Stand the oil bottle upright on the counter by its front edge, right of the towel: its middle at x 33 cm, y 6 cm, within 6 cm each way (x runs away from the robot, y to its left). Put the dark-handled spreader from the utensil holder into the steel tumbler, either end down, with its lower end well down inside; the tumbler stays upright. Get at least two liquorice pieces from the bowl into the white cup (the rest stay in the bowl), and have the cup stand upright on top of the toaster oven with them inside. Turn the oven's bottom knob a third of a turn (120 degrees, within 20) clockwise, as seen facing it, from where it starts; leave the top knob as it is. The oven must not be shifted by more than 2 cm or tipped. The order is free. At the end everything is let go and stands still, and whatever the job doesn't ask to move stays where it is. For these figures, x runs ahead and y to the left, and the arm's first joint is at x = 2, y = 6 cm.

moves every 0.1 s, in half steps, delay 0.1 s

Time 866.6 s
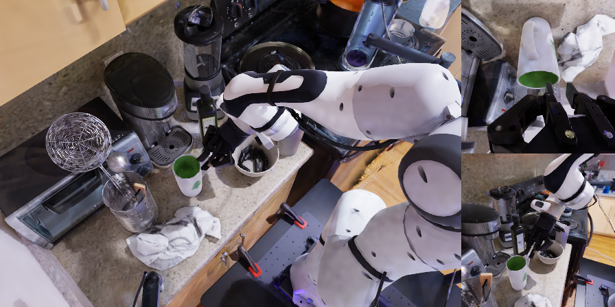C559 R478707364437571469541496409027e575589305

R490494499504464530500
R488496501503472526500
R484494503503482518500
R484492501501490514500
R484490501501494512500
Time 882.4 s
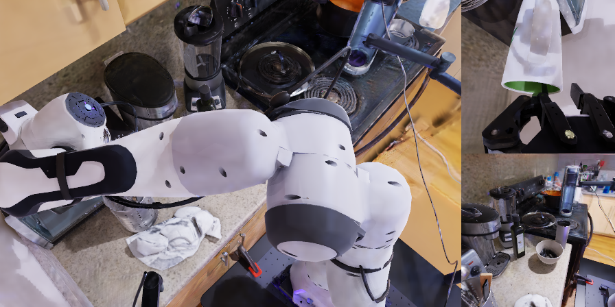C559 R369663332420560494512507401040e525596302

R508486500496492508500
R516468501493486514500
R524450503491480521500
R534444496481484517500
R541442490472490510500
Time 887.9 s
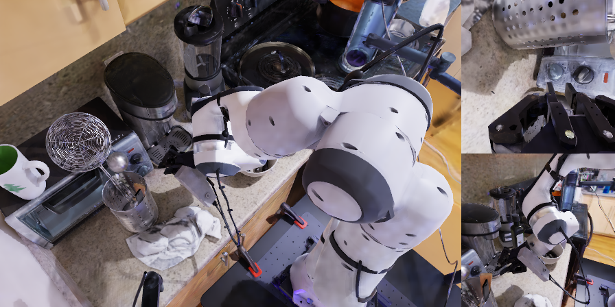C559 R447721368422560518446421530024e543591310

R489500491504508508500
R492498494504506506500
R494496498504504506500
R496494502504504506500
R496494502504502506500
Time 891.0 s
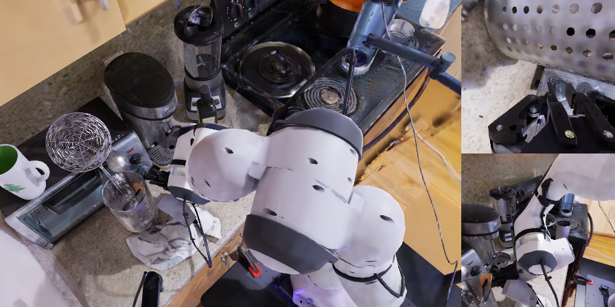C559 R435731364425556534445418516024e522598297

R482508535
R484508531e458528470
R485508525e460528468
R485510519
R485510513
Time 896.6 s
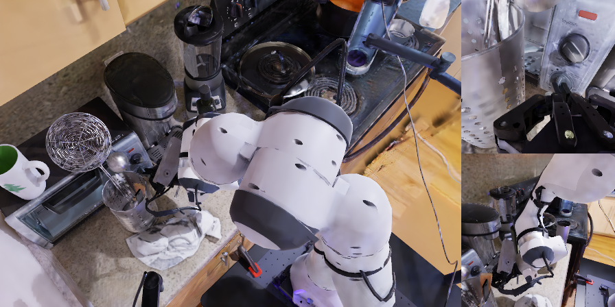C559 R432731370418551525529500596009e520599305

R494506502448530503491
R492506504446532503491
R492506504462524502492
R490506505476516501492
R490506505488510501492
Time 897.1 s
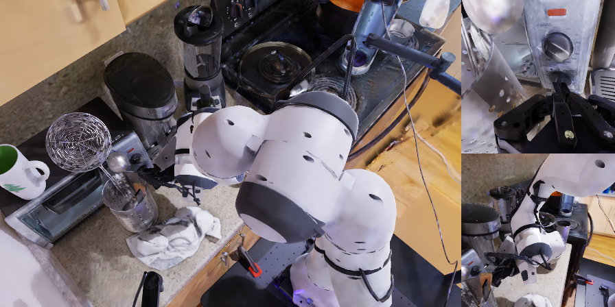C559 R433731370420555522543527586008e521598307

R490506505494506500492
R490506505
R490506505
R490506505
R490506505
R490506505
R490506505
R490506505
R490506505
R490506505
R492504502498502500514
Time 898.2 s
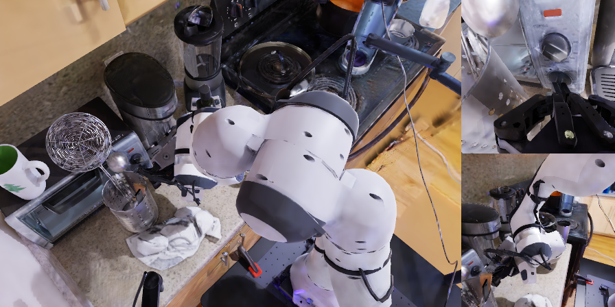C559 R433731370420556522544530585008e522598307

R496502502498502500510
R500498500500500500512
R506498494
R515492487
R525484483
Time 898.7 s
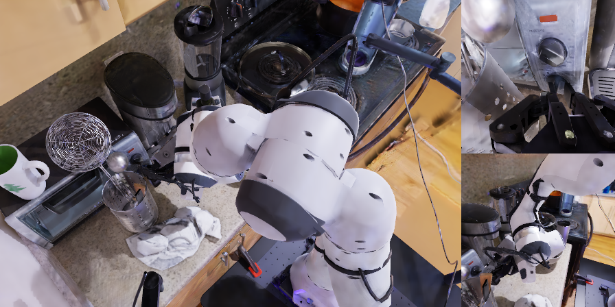C559 R432730371420555523544529585020e522598307

R547466479
R565448474
R583422475500496498500
R593402477502494498500
R597378487508488492500
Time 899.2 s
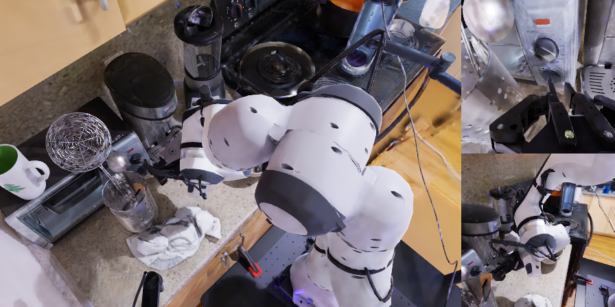C559 R440726371422558522545528585020e531595308

R598362495509484487500
R592352499511482485500
R584360497509482485500
R561394489506486492500
R545424475502488496500
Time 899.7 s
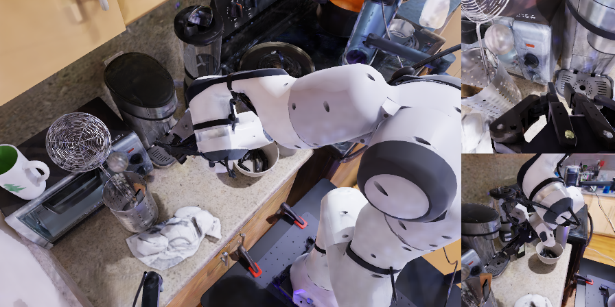C559 R455703377428566521540515590020e561589310

R536448468500490496500e625520507
R524472465498492498500e586516503
R514488465496494500500
R510498467
R509502475
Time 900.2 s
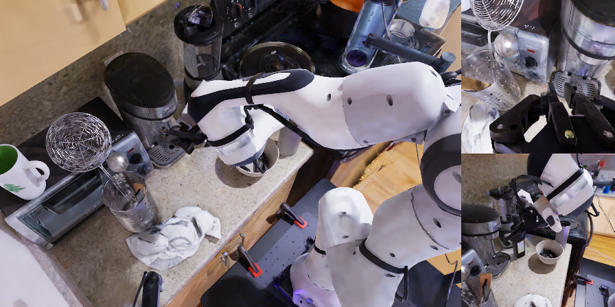C559 R460694377429567519536513592020e578591311

R509502477
R507502480
R507500484
R505498490
R504498496
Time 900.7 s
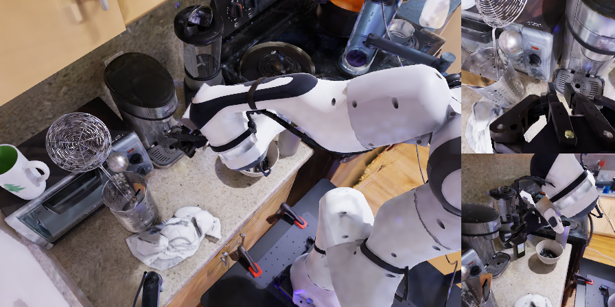C559 R461694374429568518536514592020e580591311

hold
hold
hold
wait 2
R494500500502498498500e494498500
R486494495508490500500e494498502
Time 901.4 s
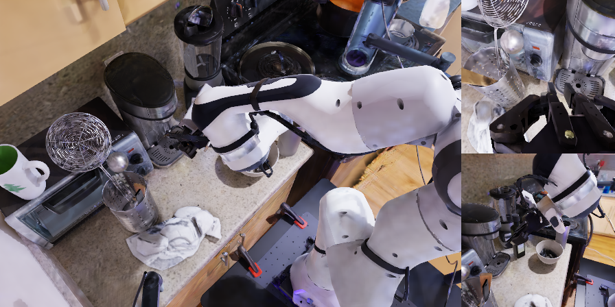C559 R461694374428567517535514593020e582592311

R469486486514478499500e494500504
R453476475522464501500e492500506
R432464460530448502500e493500510
R415452445538434504500e493502514
R406444431546422507500e493502518
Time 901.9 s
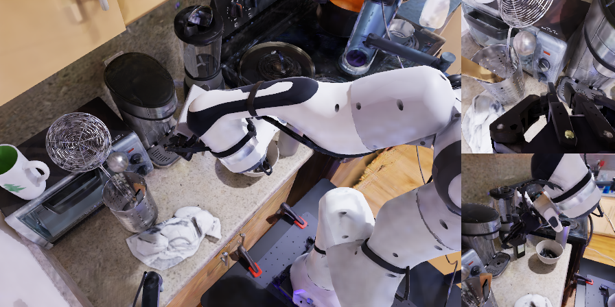C559 R455691370426566513518502598020e581592311

R401438415555410509500e493502520
R402438403561400509500e493504522
R410440391567392510500e493504526
R419444380573386512500e492504529
R431450372577380514500e490504531
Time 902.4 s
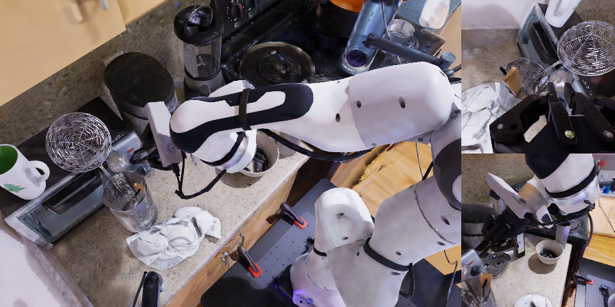C559 R439680352423563491461464585020e581592314

R447458367579374514500e488504531
R463468368581370516500e486504533
R479478373583366515500e484504533
R493488382585364515500e482504533
R508498395585362515500e480504533
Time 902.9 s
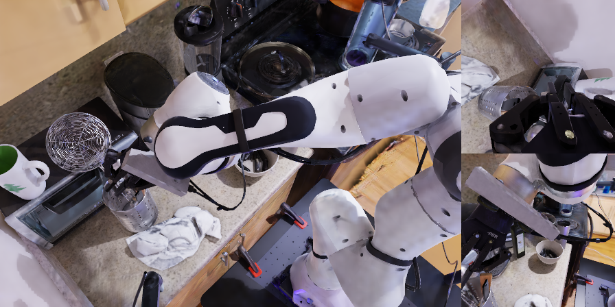C559 R431673326436570469425434504020e580593318

R519506413583362513500e478504531
R528512434581362512500e476504531
R534516456579364508500e474504532
R535518478576368504500e472504530
R534516498574372500500e472504530
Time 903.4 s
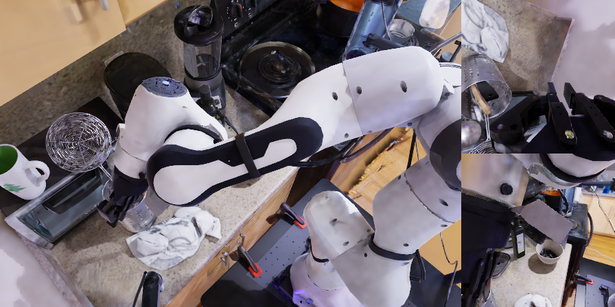C559 R437675311461586468467454418020e578594323

R531512514572378498500e471504526
R526508531570386494500e471504526
R520502543566394490500e471504524
R513496551561402487500e469504522
R507490556555410485500e469504520
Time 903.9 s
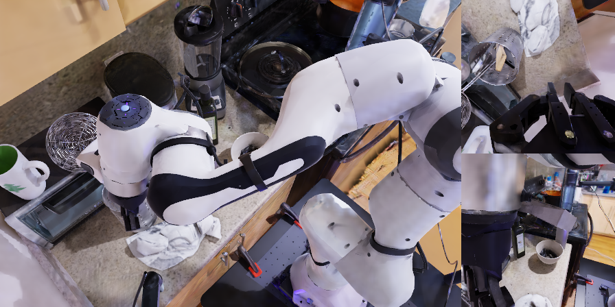C559 R443678315478597492535500406020e575595327

R503486556551420483500e471502518
R499482554545432481500e473502516
R497480548539442482500e475502515
R496480542533452484500e477502513
R496484532525462487500e481502511
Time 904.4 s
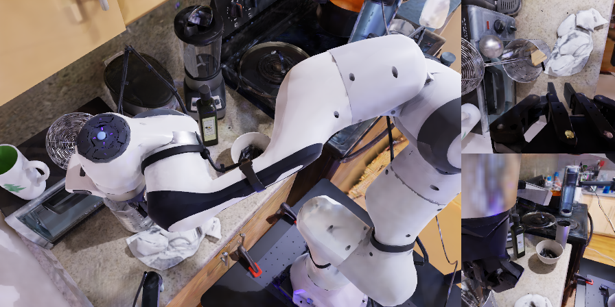C559 R444675326484597518574524437020e572595329

R497488522515474489500e482502509
R497494512507482490500e484502507
R498496506504488492500
R498496504502492492500
R498498502500494492500
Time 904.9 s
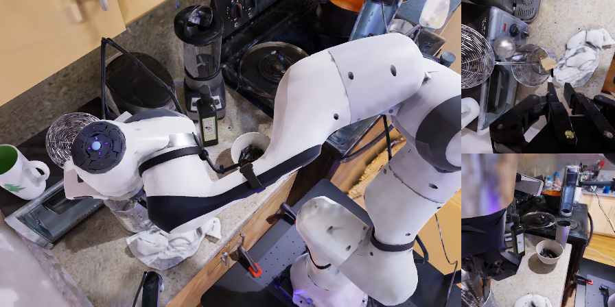C559 R443674329485596523579526445020e571595330

R498498500500494492500
R498498500500496494500
hold
hold
hold
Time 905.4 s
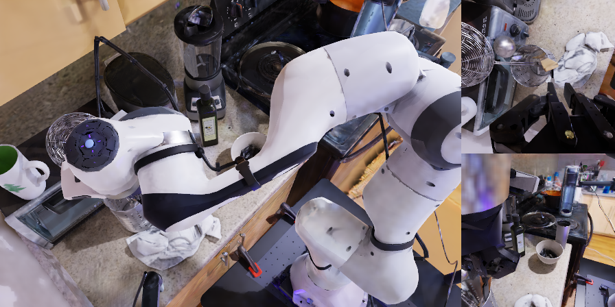C559 R443673329487596523581524447020e570595330

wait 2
R498510500
R496518502
R492536506
R488550509
R484560509
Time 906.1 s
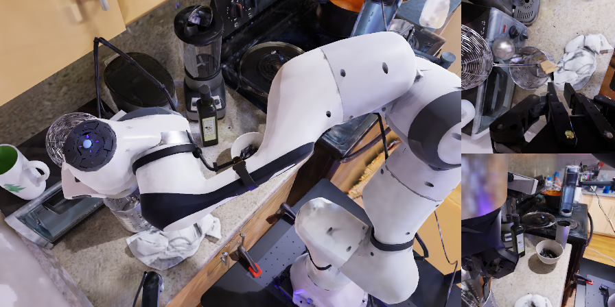C559 R443676331489597524582523447020e568595330

R484564507
R488548503
R488542503
R488536503500498506500
R490534503500498506500
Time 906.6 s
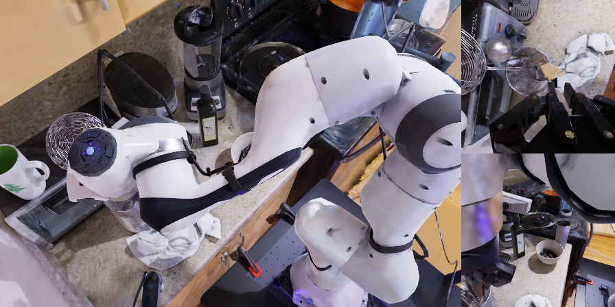C559 R442684332489597523581522446020e565594328

R490532503500498506500
R492530502
R490528503500496506500
R490528503
R492528502
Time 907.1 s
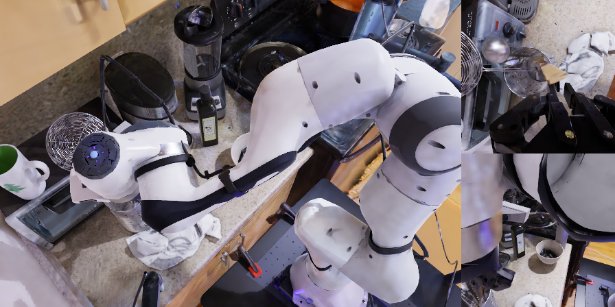C559 R441688333489597523581522446020e564594328

R492526502
R492520500
R494514500
R494510498
R494510498
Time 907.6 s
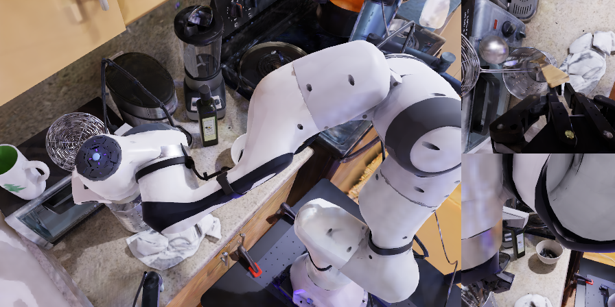C559 R441690333489597523582522446020e563593327

R494510498500498504480
R494510498500498504480
R496508500500498504483
R498506500500500502493
R500504500500500502494
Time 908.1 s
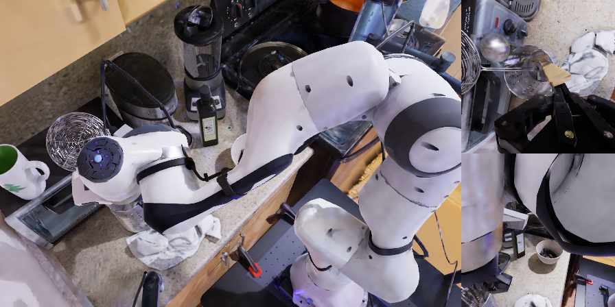C559 R440691333487596523582523448006e563593327

R502504500500502502494
R502504500
R504504500
R504504500
R504504502
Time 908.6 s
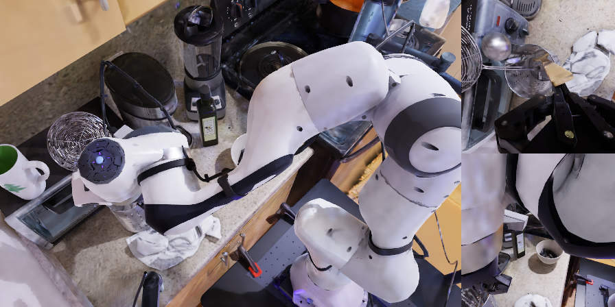C559 R440691333486596523582524448006e563593327

R506504502
R506502502
R506502502
R506502500
R506502500
R506502500
R506502500
R506502500
R506502500
R506502500
R506502500
R504502500
R504502500
R506494500
R508486498
R512464491
R513440487
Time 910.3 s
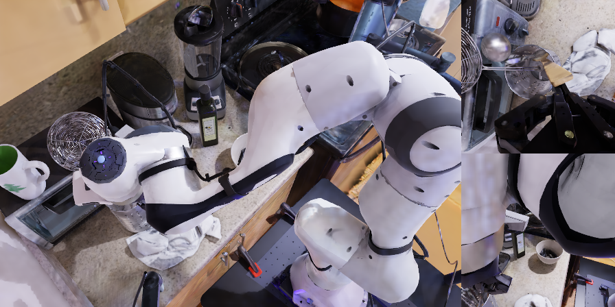C559 R440691333486596523581524447006e564594327

R517406479
R517376475
R519352473
R520340469
R524338467
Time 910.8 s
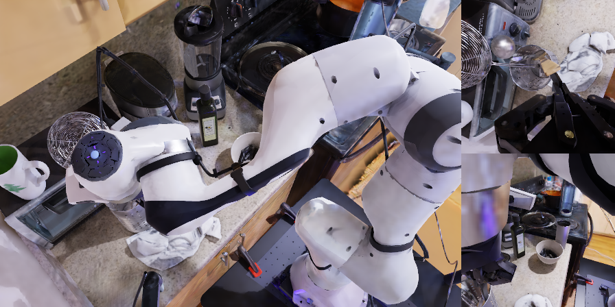C559 R442677330486596525581526448006e569595329

R526338463
R528342460494500496494
R528344458494498494494
R543358452491498490494
R557370447487496489494
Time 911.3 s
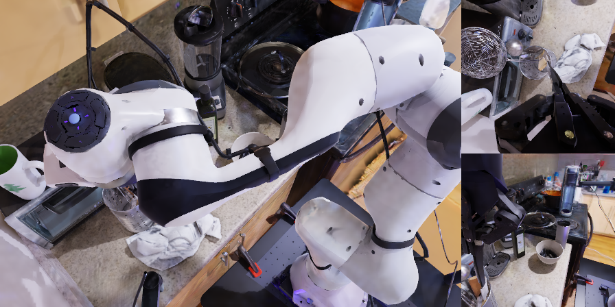C559 R446651326485596525580526446006e573596331

R574400462485498487494
R589424483483502487494
R578448494483502487494
R577464516483506489494
R574472530485508491494
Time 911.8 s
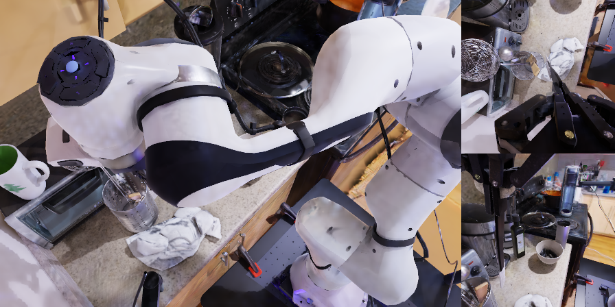C559 R457638325491598520579519441006e577598332

R576476542487510491494
R561478525490506493494
R562480527490508495494
R566482530490508493494
R572484540490510493494
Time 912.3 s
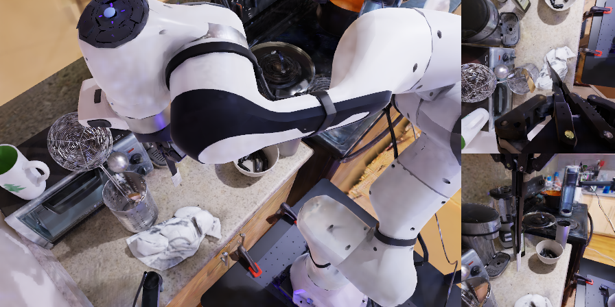C559 R468637335495599516573514433006e584601335

R560484527490508495494
R560486531490508495494
R562486537490508493494
R569488546490510493494
R554486533492506492494
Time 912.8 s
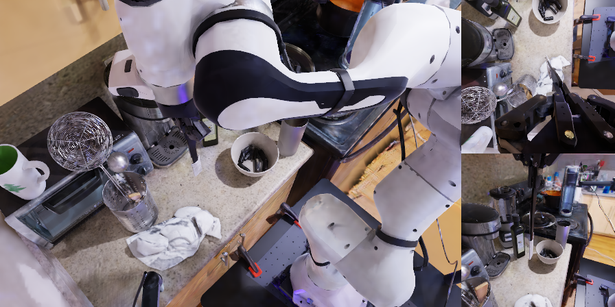C559 R478636345499599512567510426006e590604336

R556484539492506494494
R559482545492508492494
R565480556494510492494
R552478543494506494494
R555476545494506494494
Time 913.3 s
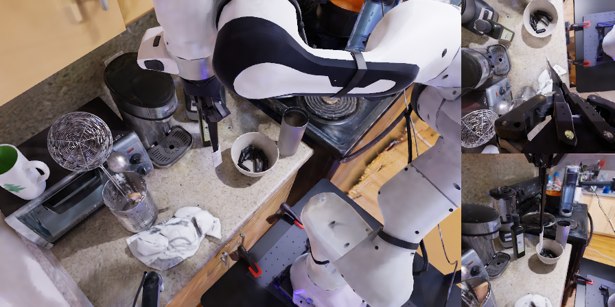C559 R488637355503600508559505419006e596607336

R557476549494506494494
R565476558494508492494
R552478543494504494494
R556478543494506496494
R561480545496508498494
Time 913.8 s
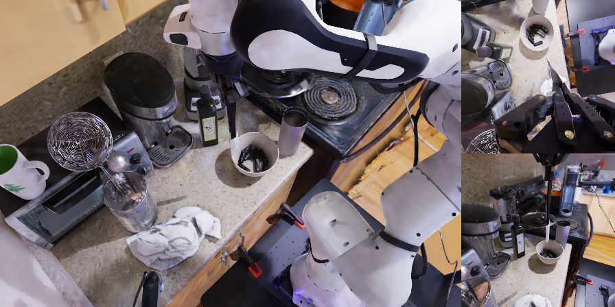C559 R498637366506600505551502414006e600609335

R571480552496510498494
R556480539496506498494
R560482539496506500494
R564484541496508500494
R573486548496510500494
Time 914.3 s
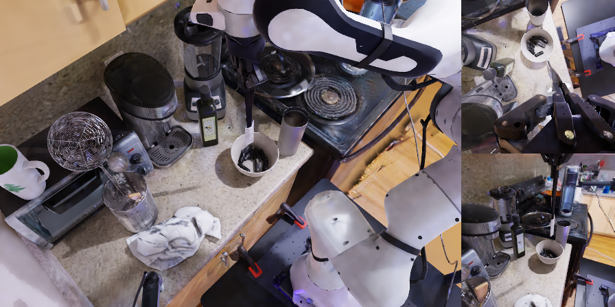C559 R508637375505600504542501409006e605612334

R558484535496506500494
R560486537496508500494
R564486539496508500494
R573486546496512500494
R558484535496508500494
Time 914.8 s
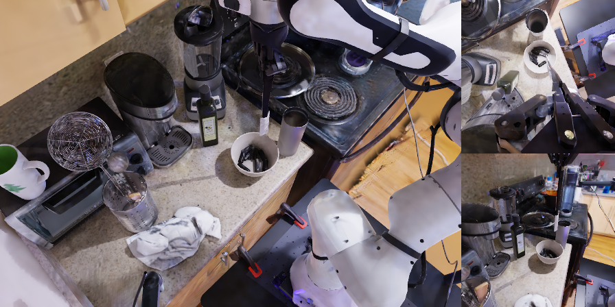C559 R519639385505600503532502405006e610615332

R560484537496508502494
R564486541496508502494
R573486548496510502494
R558486535496506500494
R556484531496506500494
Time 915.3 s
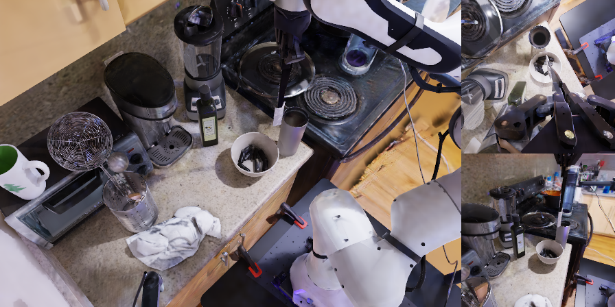C559 R531640394503600503521502402006e615617330

R550484527496506500494
R548484527498504500494
R545482524498504500494
R539482520496502500494
R531482514
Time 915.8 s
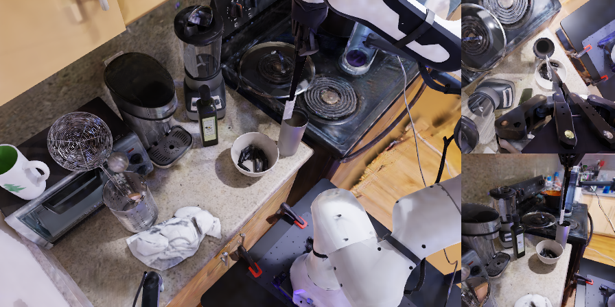C559 R539641400501600503513502401006e617619329

R527482511496498498494
R523482509
R522482507498498498494
R522480507
R524480507496498498494
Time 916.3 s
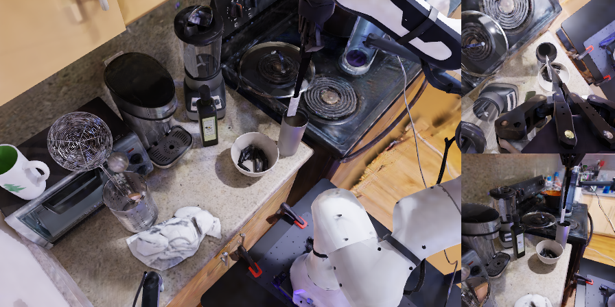C559 R543641404501600503510502401006e618620328

R520480505
R516482501496496498494
R512480497496494498494
R510480495498494498494
R510480493498494498494
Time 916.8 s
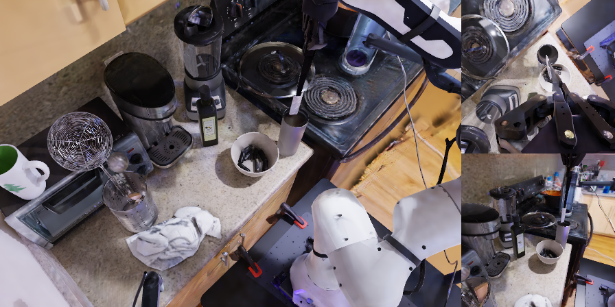C559 R544641405501600502508502400006e618620328

R510480493498494498494
R508480494498494498494
R504482494
R498486494
R494492496
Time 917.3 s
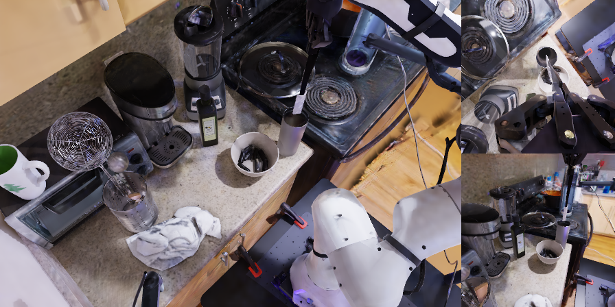C559 R546639405501600502510502401006e618620328

R492498496
R494500496
R496502498
hold
hold
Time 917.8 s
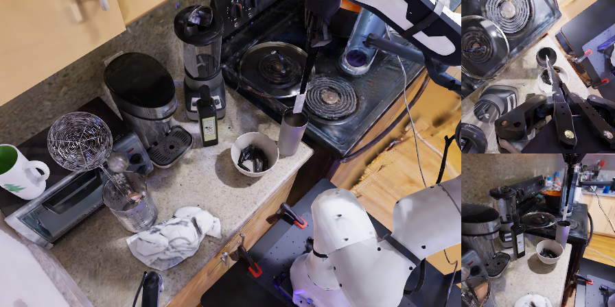C559 R546638404502600502511502401006e617619328

hold
hold
hold
hold
hold
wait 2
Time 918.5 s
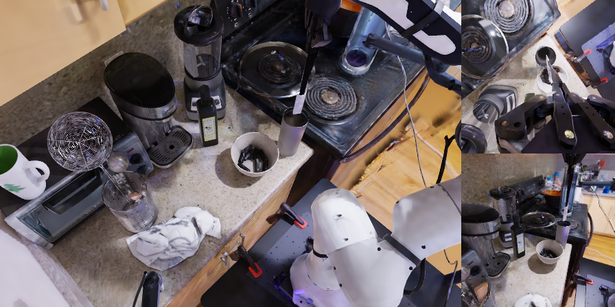C559 R546639404502600501511501401006e617619328

hold
R500510502
R500520502
R502548504
R502576506
R500568506
R500580506
R502588506506500504494
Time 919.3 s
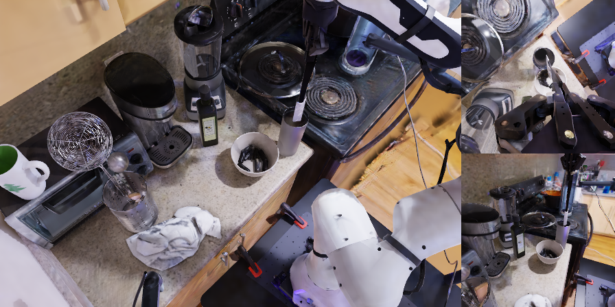C559 R546646404503600497511497401006e619621329

R502590506508500504494
R500598506508500504494
R498602506510502503494
R498596504510502503494
R496598504510500503494
